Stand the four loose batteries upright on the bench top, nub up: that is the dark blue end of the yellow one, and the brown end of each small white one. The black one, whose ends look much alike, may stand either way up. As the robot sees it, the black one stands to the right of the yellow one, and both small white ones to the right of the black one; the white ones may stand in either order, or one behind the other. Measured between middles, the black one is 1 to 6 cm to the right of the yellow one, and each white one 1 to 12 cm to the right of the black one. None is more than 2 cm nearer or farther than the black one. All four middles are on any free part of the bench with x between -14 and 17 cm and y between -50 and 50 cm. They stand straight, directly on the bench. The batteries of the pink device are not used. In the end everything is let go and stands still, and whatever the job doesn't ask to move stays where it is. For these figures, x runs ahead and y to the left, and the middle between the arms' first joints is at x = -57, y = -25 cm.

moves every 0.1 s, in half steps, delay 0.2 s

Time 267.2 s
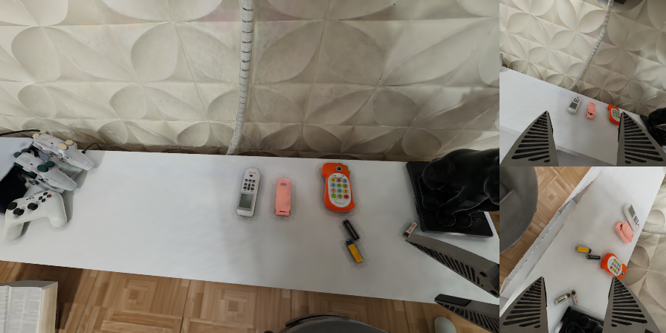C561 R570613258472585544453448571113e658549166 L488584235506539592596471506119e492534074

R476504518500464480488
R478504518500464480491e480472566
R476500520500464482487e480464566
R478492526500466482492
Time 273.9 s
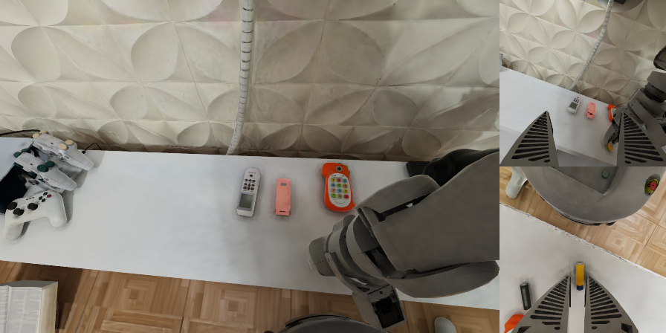C561 R529635264497600506406499466027e587529209 L488584235506539592596471506119e492534074

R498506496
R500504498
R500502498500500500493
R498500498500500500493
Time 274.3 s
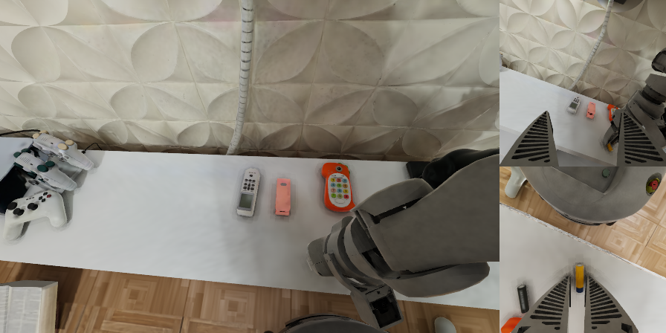C561 R529637264497600506406499466027e585530209 L488584235506539592596471506119e492534074

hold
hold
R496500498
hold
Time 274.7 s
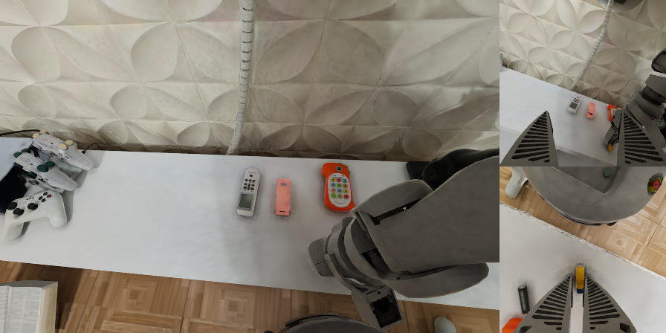C561 R529637264497600506406500466020e585530208 L488584235506539592596471506119e492534074

R498500498500500502489
R498500498500500500489
Re493506495
hold
R504504498
R506490501502500502505
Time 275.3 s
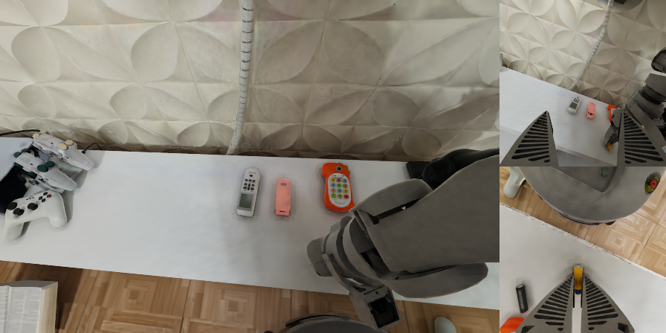C561 R528637264497600506406499466013e586530209 L488584235506539592596471506119e492534074

R506478503504500504500
R509472507511502509500
R511472509517502513500
R519474510524502516500
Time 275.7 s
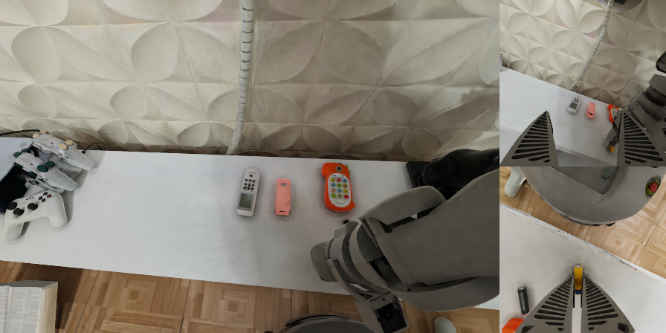C561 R529635263495600508406498465012e594531210 L488584235506539592596471506119e492534074

R524476516530502517500
R525482510532502521500
R525486506532500523500
R526490502530500523500
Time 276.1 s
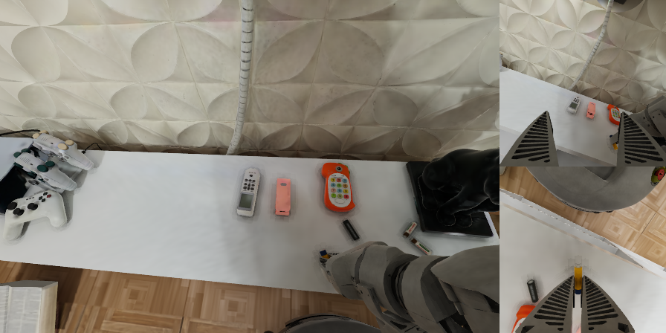C561 R532630264482594528407494463012e621532208 L488584235506539592596471506119e492534074

R526492502530500521500
R528494501532500521500
R526494500532498521500
R528496498530500521500
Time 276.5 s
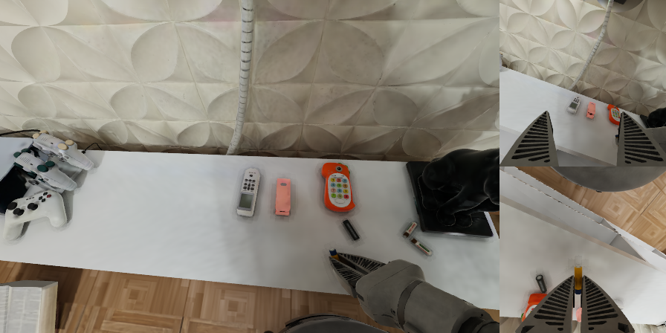C561 R537628263468582548410489458012e641538196 L488584235506539592596471506119e492534074

R530494499530500521500
R532496497532500521500
R534498497532500521500e538536406
R534502493532502519500e524538411
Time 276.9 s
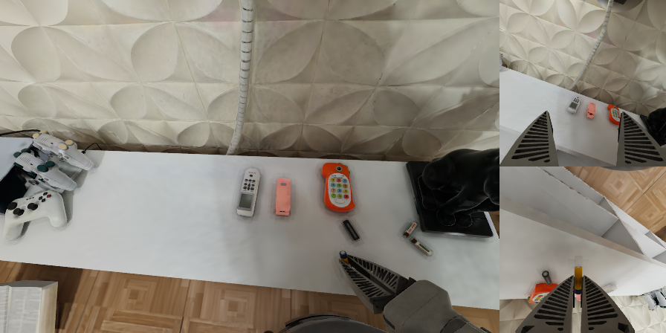C561 R541627262456566562413486453012e653542182 L488584235506539592596471506119e492534074

R535508493532502517500
R529506491534502517500
R530504493535502515500
R521506488535502513500
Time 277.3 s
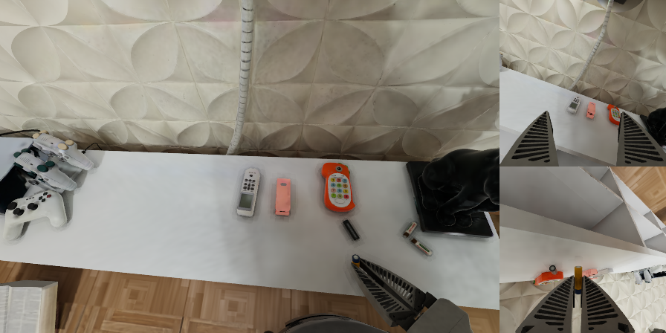C561 R546627260448542574415486449012e657549167 L488584235506539592596471506119e492534074

R517504490535502511500
R508500495521502506500
R506502495523504506500
R508492501533504507500
